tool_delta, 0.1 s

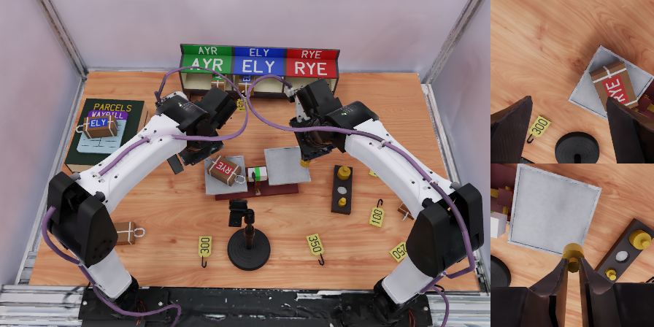R 146 792 491, -17 88 45, 93 -1 37, 12. L -127 783 475, -29 85 44, 83 -1 56, 73. Camera 965, 0 86 50, 100 0 0

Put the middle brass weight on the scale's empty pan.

R526451509498502503488 L500500500500500500501
